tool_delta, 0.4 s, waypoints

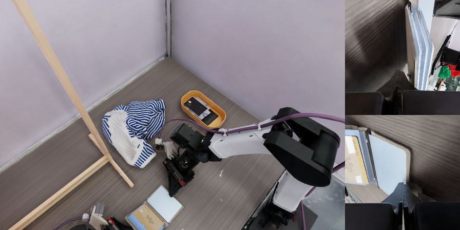R -2 743 181, -61 69 -38, 48 71 52, 0. L -85 740 68, 58 51 64, 39 -86 34, 0. Camera 759, 0 84 54, 100 0 0

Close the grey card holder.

R499504503499501500500 L499538503515516492501
